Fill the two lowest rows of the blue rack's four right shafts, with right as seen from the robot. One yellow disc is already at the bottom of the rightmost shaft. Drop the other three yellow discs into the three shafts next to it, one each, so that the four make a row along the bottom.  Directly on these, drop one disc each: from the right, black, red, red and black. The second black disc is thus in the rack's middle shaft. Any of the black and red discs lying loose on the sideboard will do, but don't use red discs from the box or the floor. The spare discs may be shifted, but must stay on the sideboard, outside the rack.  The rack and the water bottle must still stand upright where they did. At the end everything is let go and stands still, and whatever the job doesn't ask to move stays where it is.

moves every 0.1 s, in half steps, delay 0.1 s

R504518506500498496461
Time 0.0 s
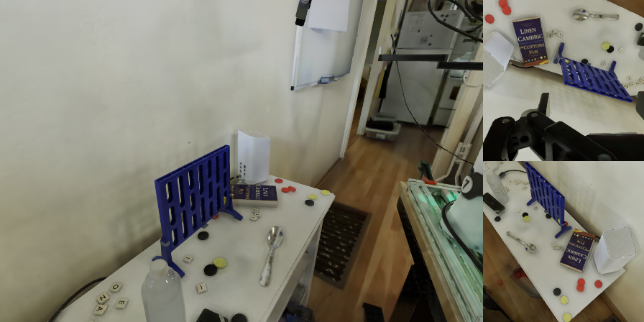C526 R530492411480598496482493402088e646429351

R507534509499498491461
R518580523499492478464
R529618539500488465473
R536650553499484456482
R540666559499480452491
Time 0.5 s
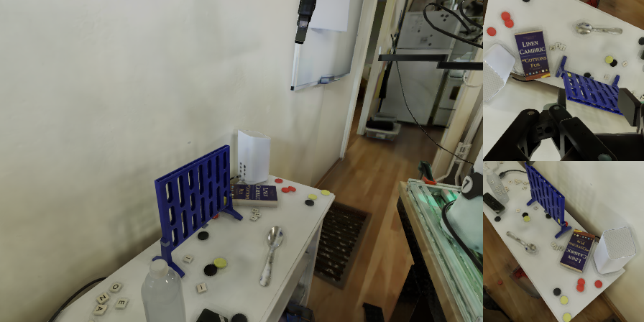C526 R533503412490599495483494402053e641428353

R542672564500478450500
R543670566500478450500
R541668566501476452500
R541668567503476453500
R541666567504474456500
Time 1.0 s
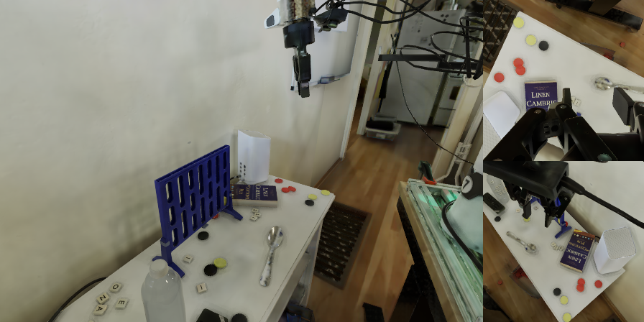C526 R542536421522597495493496400048e620427362

R540664569504474456500
R540664569505472459500
R539664571504472460500
R538664573505470463500
R538666573507470464500
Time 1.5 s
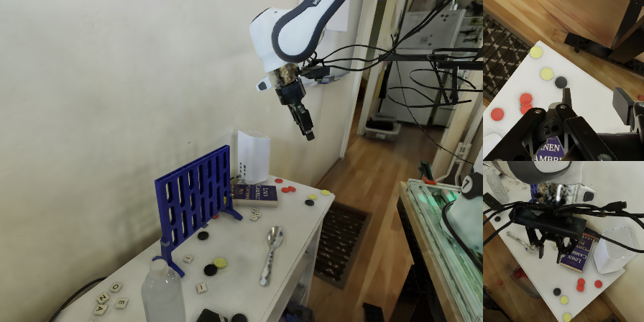C526 R551567429548588503508499400048e595434372

R538666573506470466500
R539668571507470468500
R539668571509470469500
R537668570513470471500
R529652565514472473500
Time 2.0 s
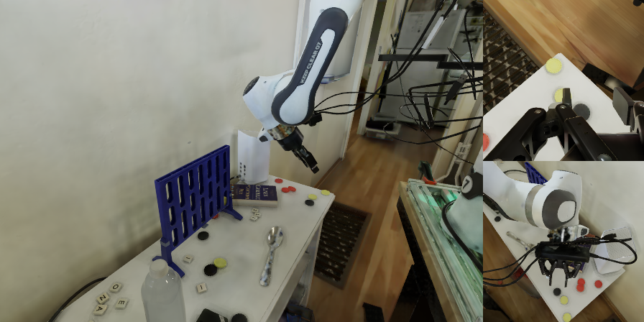C526 R561598438563576515526498404048e573452381

R520636559515472476500
R508600547513478480500
R498570540513482486500
R490536533510488491500
R488512528508492497500
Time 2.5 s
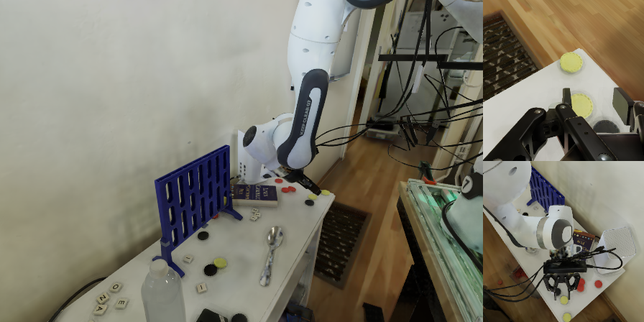C526 R566620444570566527539497408048e559471384

R490498524507496499500
R491492520506496501500
R495492517506498501500
R496492515
R495494511
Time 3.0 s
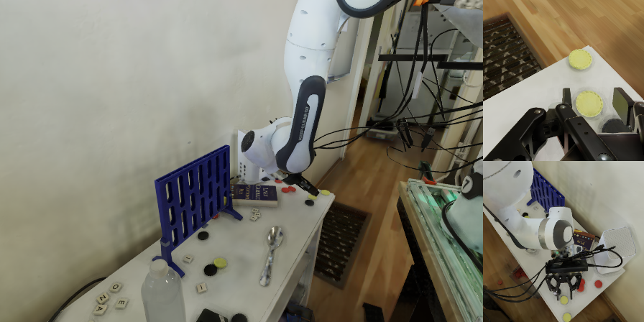C526 R565622446570565530541498409048e557474384

R498496506
hold
hold
hold
hold
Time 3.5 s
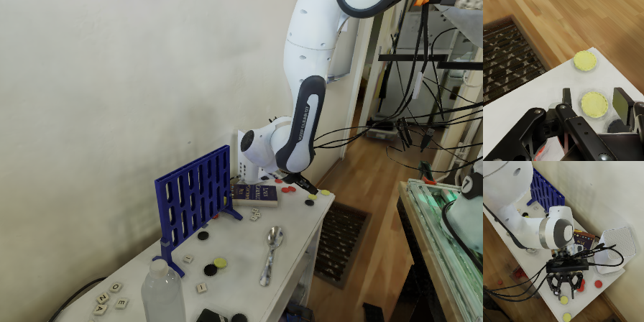C526 R565621447570564532541500409048e557474384

hold
R509514495
R514526493
R517534490
R517538490
R511530494
R506524496
R501516498
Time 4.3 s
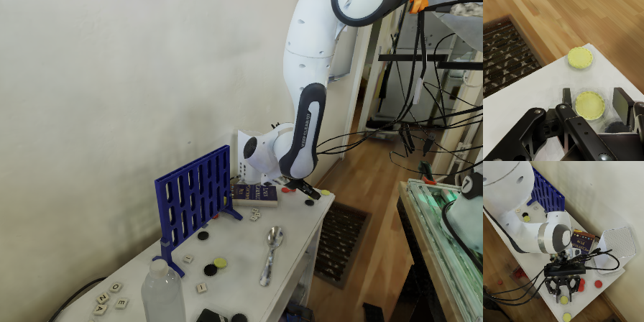C526 R568626446570564532541500409048e556477384

R497514501
R496514500
R496514500
R496512500
R496510500
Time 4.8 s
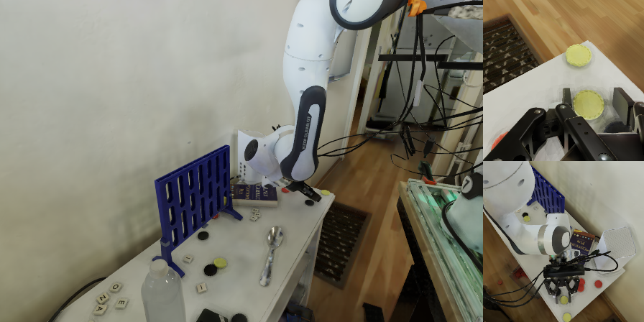C526 R568627446570564532541500409048e555478384

R496510500
R496510500
R496510500
R496510500
R496510500
R496510500
R496510500
R496510500
R496510500
R496510500
R496510500
R496510500499500502460
R496508500499500502460
R496506500499500502460
R496504498499500502463
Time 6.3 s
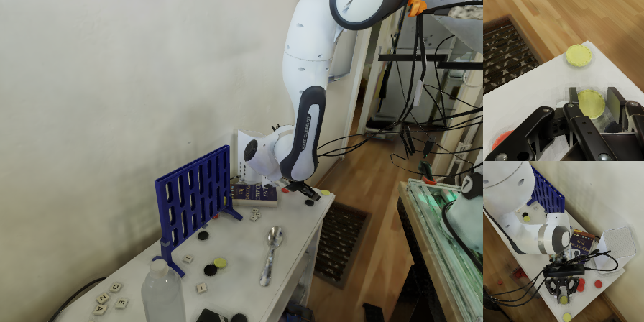C526 R568627446570563532541500409033e555479384

R498504499499500502469
R498500499499500502469
R496496498499500502469
R494490498
R496482500498500506490
R496472500497502507490
R481438489495508526490
R466404477494514543490
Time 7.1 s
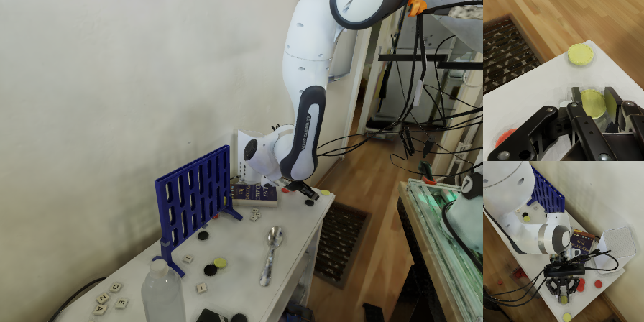C526 R567627446569565532541501409030e557476384

R447368451495524563490
R436342427494532576490
R426332408495538583490
R426330394498542586490
R423336386499542582490
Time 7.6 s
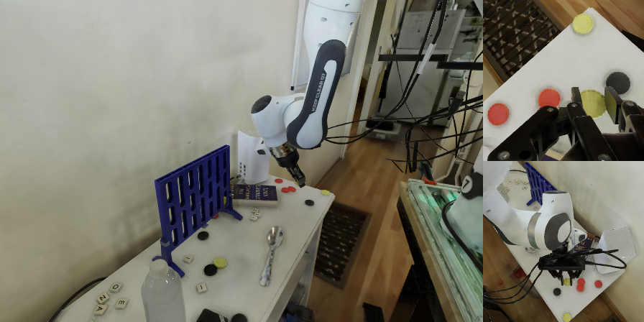C526 R550610443541587527526517405030e570456382

R423344384500542581490
R422348388498540575490
R420352392498540571490
R416354397498538566490
R413356399497536564490
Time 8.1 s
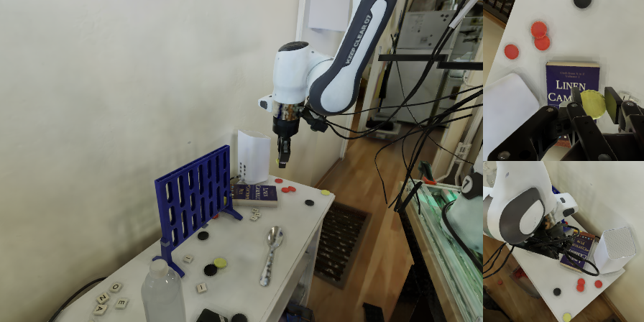C526 R529585428500597525491524403030e591436373

R409362402496532561490
R407368408496530559490
R408386415494528554490
R405404422492526549490
R404438435492524540490
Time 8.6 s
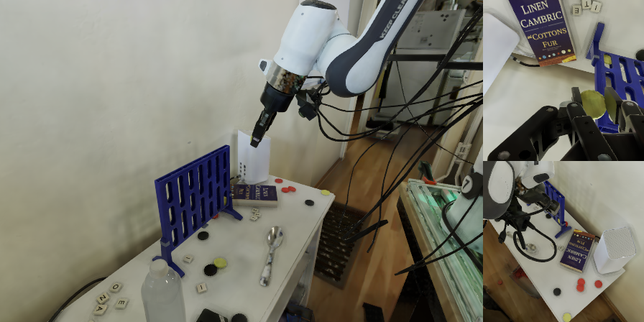C526 R507563413467590527464514408030e603430366

R396464449495522533490
R395498466494520524490
R393526476495518517490
R413536489495514511490
R435536498498510506490
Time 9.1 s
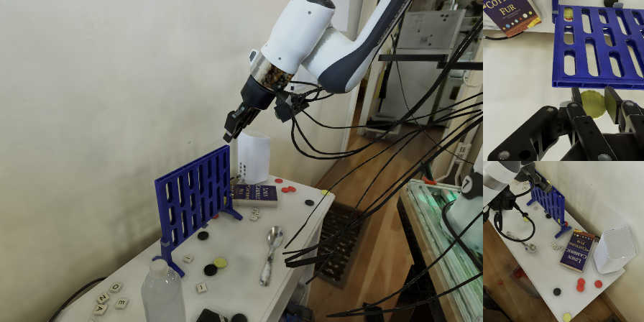C526 R489558403453584528450502413030e598432366

R461520505
R481504509
R492494509
R499488508
R502488505
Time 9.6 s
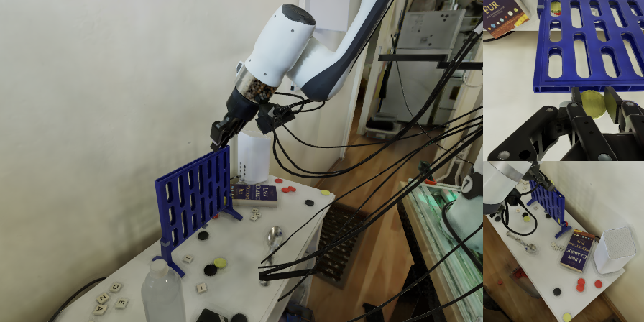C526 R483563403454584529447500415030e589436366

R501488503
R501490503
R502490501
R503492499
R504492500
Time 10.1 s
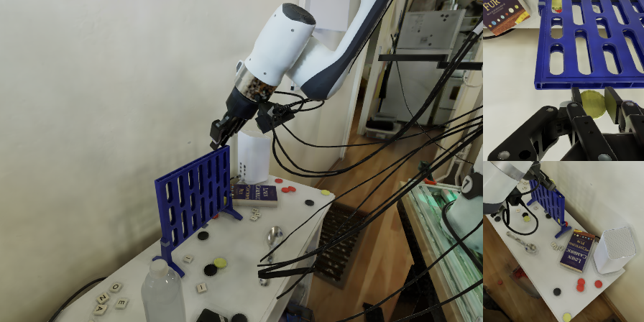C526 R482563404453583529448500415030e589436366

R504492500
R504494500
R504498500
R507500499
R507502499
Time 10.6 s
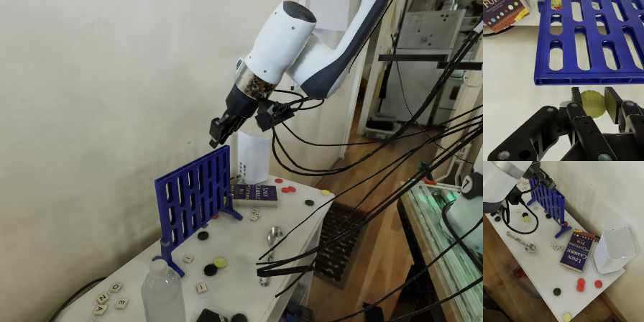C526 R482561404452583529448500415030e589435366

R507502499
R504502500
hold
hold
hold
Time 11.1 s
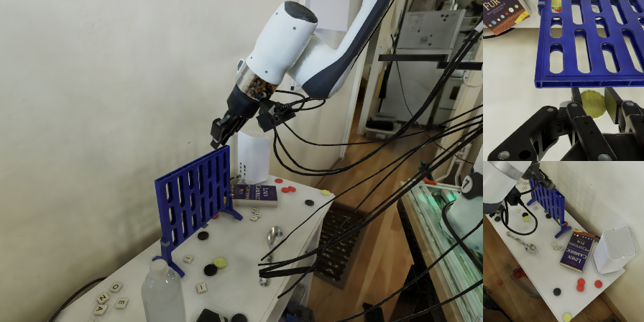C526 R483562403453583529448500415030e590435366

R500502504
R499504506
R499510506
R498518504
R497522503
R491524501
R484522502
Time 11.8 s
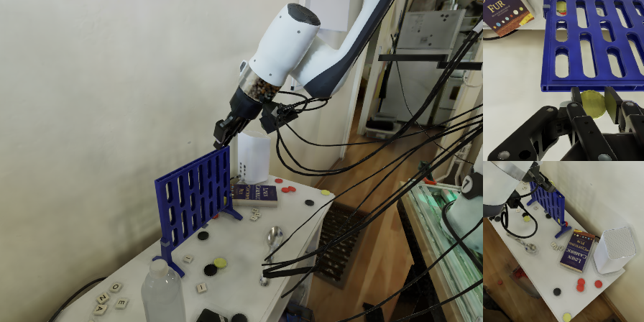C526 R485563404453583530448501415030e590435366

R480522502
R477520503
R478518501
R478516499
R478514499
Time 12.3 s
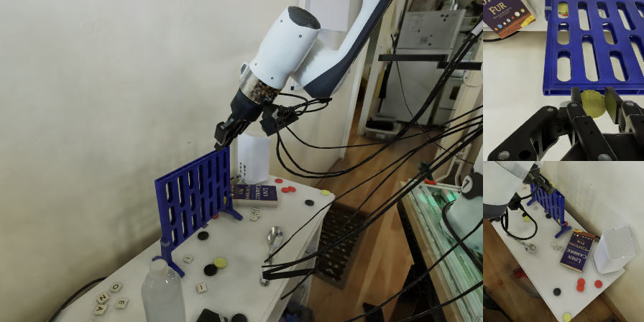C526 R485564404453583530447501415030e588436366

R478514499
R483514499
R487512499
R494506499
R498504499
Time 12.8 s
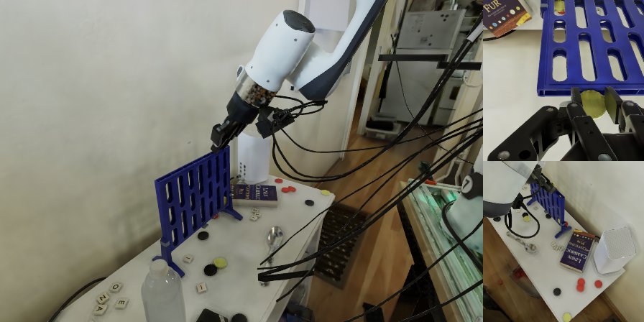C526 R482565405453583530447500415030e586437366

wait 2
R500496500
R502494501
R502496501
R502496501
R503496499
R503496499
R503496499
R503494499500500500518
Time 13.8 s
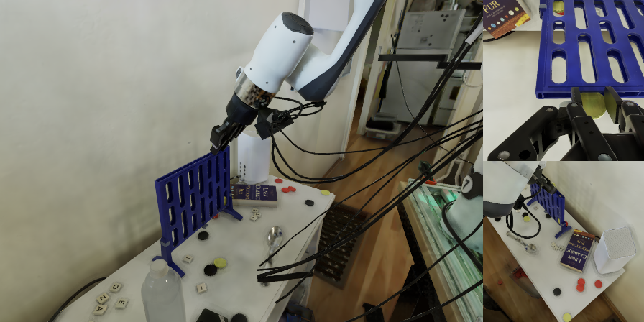C526 R482566404453583529448500415030e585438366

R503494499500500500518
R503492499500500500518
R503490499500500500512
R511488500501496498500
R519484502502494496500
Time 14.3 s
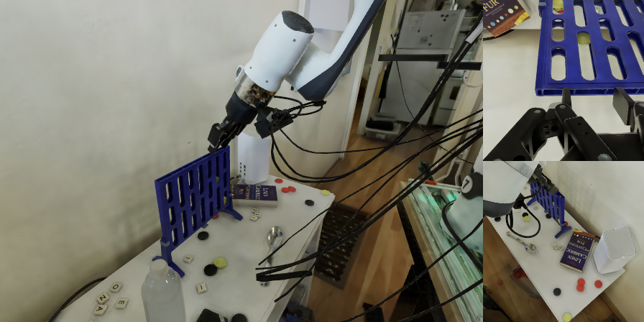C526 R482565405453583529448500415049e586437367

R559482510507482488500
R598478520512470481500
R638512539515466470500
R661542551515466459500
R665578556515468450500
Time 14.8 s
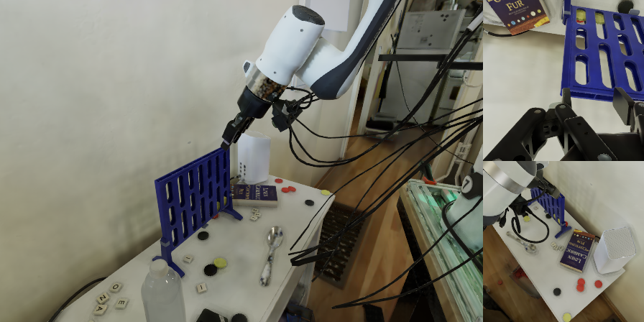C526 R492564409457585528460510409049e592435368

R660604558515470444500
R654616557513468438500
R646620560510466435500
R644624566508460430500
R644624570506456424500
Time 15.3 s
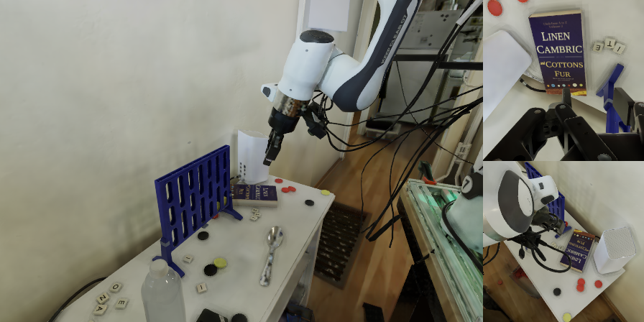C526 R521581421482593531485528405049e594435373

R645620573502454418500
R642616576499454417500
R637612581496458413500
R637612582492460412500
R638610583491468409500
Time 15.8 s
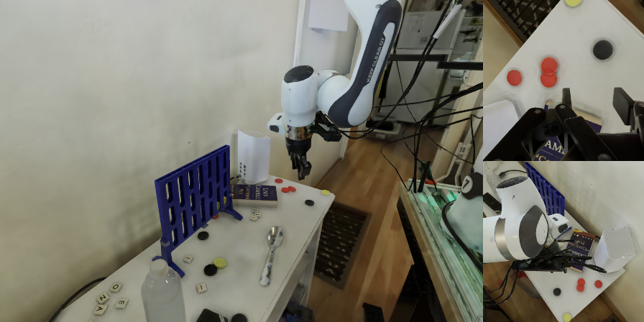C526 R549600436521592534526528408049e584443381

R638610583491474409500
R624602575493484419500
R612594568494490428500
R585576551495496446500
R561558539495498461500
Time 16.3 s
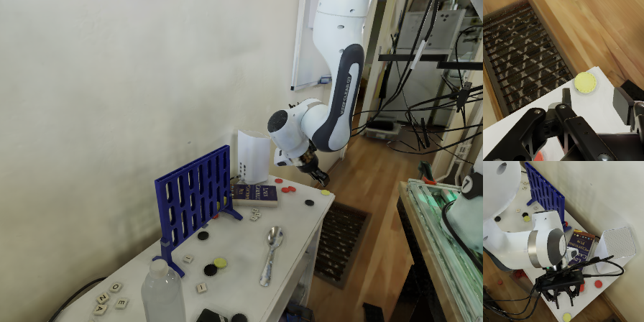C526 R574615450557572539548508413049e570459389

R536538522495500476500
R522522509496502485500
R513512501496502489500
R511506496495504491500
R511506494495504491500
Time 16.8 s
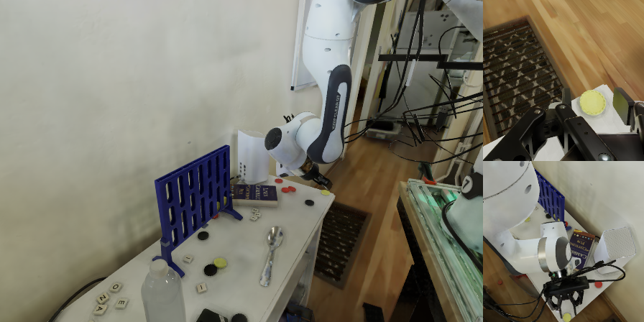C526 R578620454564565540551503414049e565468392

R512506492494504493500
R510508491496502494500
R506510492
R502508494
R499504497
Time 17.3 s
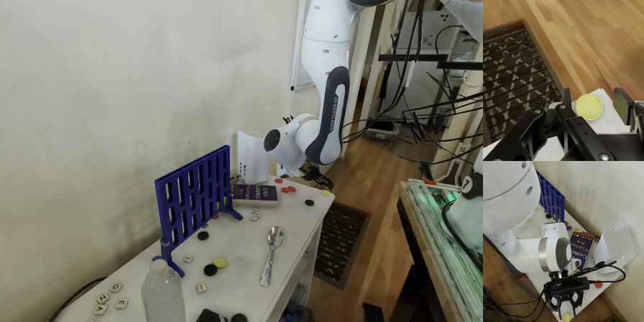C526 R580620454567564538550500413049e565469392

hold
hold
hold
hold
R503506499
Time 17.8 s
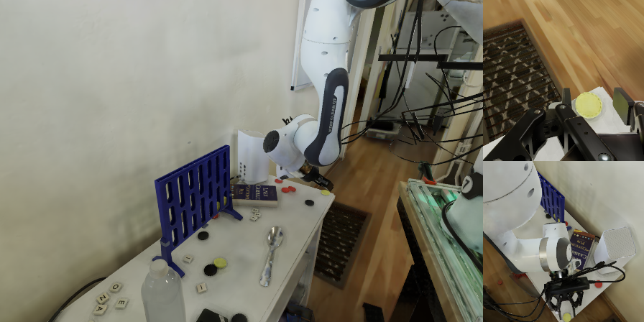C526 R580621454567564538549500413049e564470393

R504512500
R508524501
R512534503
R509536504
R504536506
R498532504
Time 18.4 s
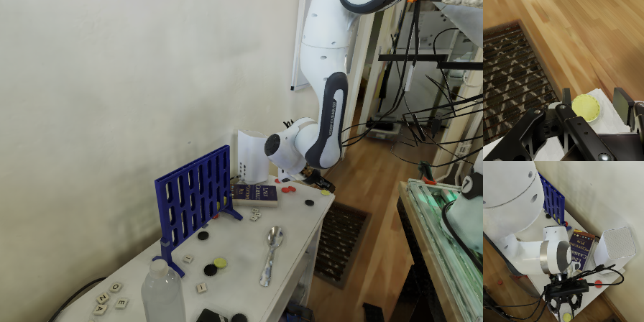C526 R582624454568563537549498413049e564472394

R494530504502500505500
R495524502501500507500
R495518502501500507500
R495514502501500507500
R495512502501500507500
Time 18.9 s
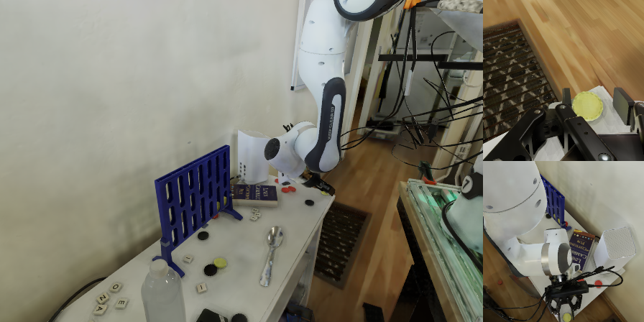C526 R582626454569563537549497413049e563475395

R493512501501500507500
R494512499501500507500
R497510501
R499506502
R501504503
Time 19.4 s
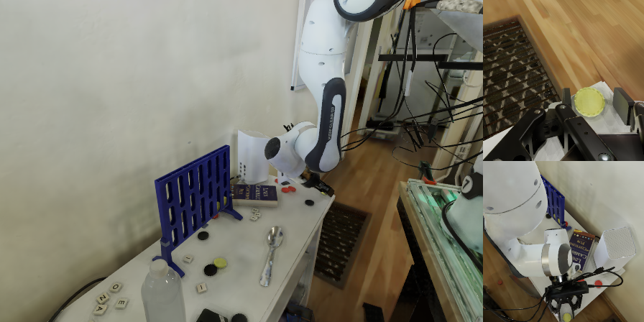C526 R582627454567564537549499413049e563475395

R501504503
R502504501
R502504501
R503504499
R503504499
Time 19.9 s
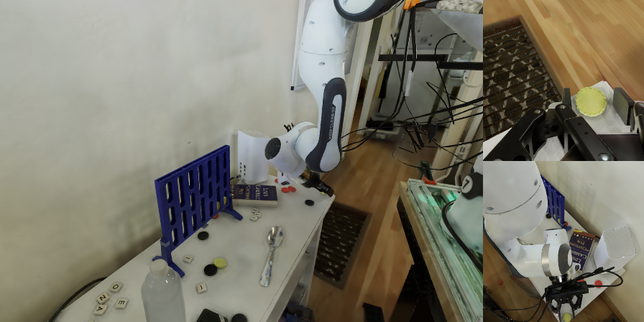C526 R581627454567564537549500413049e563475395

R503504499
R503504499
R503504499
R503504499
R503504499500500500460
R503502499500500500460
R502502496500500500460
R502504496500500500463
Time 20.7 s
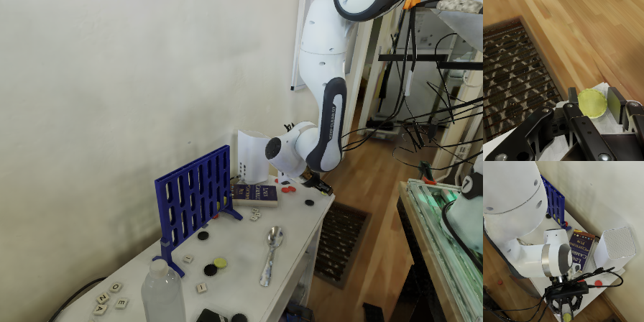C526 R582627454567564538549500413034e563475395

R500502496500500500469
R500500496500500500469
R498496495500500500469
R496490494
R491486490498500504490
R484480487499502506490
R457456464497508523490
R429432443495514537490
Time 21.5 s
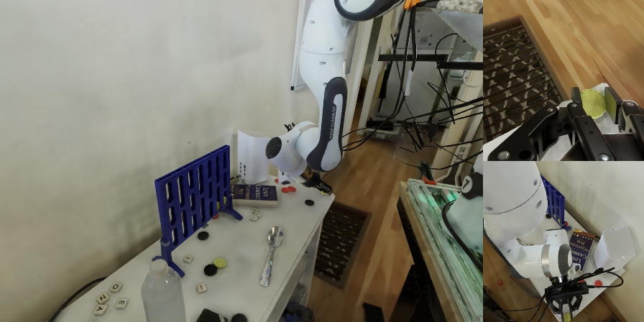C526 R581627454566565537549500413030e564473395

R400400418494522554490
R388372402494530560490
R384352394496536566490
R387342388499540569490
R394342387501542568490
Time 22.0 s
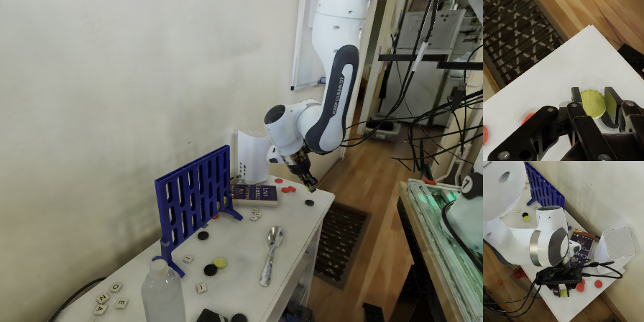C526 R560616443543586528534514407030e573457390

R398346387502544566490
R402350388504544563490
R403352391504544563490
R402356393503544558490
R402358395502542555490
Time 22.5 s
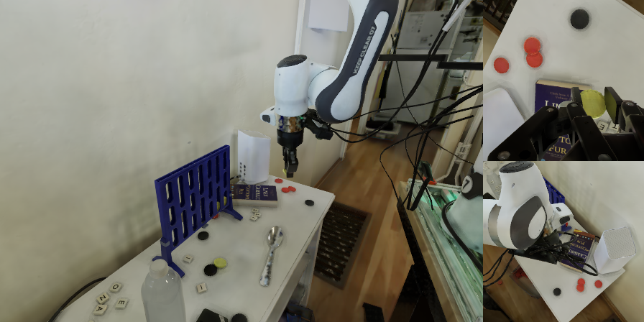C526 R535593426507597524500524403030e590438378

R398362398501540553490
R395366400499540552490
R391374403498538549490
R387380408497534547490
R378396415496532544490
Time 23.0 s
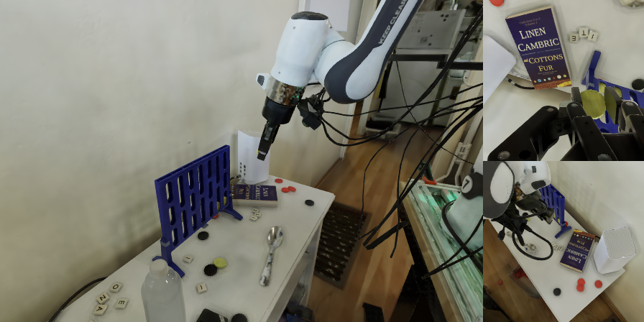C526 R511570409477594525468517407030e601431367

R365408425497530542490
R366444447498526536490
R369476466499522532490
R391510486501516524490
R408532502500512515490
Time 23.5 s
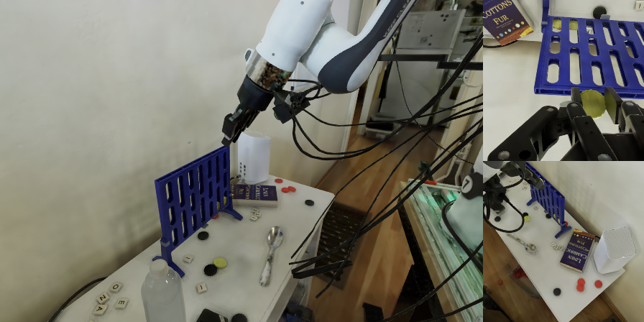C526 R489558396457586527451503413030e600431365

R431530509501508509490
R445520511504506506490
R461504509505504504490
R473492508505502504490
R479486508506502502490
